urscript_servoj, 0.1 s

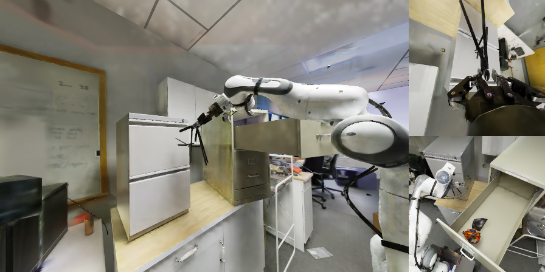R joints 11 -2 -7 -77 30 121 -38, 661 139 608, 66 50 -57, -61 79 -2, 32. Camera 49 521 540, 81 -59 2, -59 -81 -3
servoj([0.1939, -0.0354, -0.1251, -1.3503, 0.5243, 2.1092, -0.6718])
rq_move(156)

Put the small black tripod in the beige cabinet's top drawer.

servoj([0.1604, -0.0932, -0.1425, -1.2961, 0.4574, 2.1275, -0.5373])
rq_move(254)
